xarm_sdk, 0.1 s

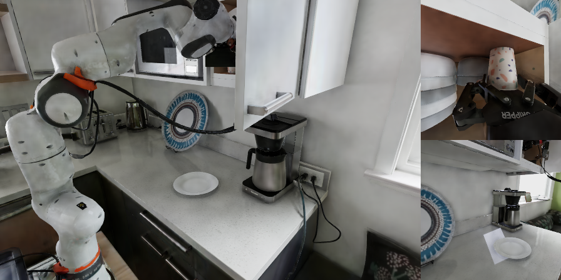R 684 -51 618, 84 39 -37, -42 91 0, 81. Camera -80 -705 643, 64 68 -36, 72 -69 -2
arm.set_servo_cartesian([683.8, -50.7, 617.9, 179.5, 68.1, -155.5])
arm.set_gripper_position(791)

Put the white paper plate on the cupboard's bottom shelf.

arm.set_servo_cartesian([686.0, -51.5, 618.8, 179.5, 68.1, -155.9])
arm.set_gripper_position(846)
